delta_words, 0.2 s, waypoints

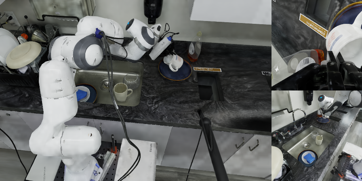R 227 763 898, 76 65 11, -63 76 -14, 6. Camera 944, 0 78 63, 100 0 0

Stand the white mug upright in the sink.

R left 84 down 4 near 35 tipnear 6 ccw 11 tipleft 7 close 6
